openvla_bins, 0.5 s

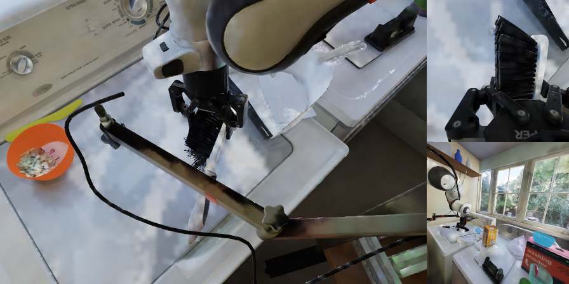R -5 -24 548, 5 64 76, 93 25 -28, 72. Camera 533, 0 -46 -89

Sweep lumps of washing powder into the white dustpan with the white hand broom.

118 117 119 150 167 186 96
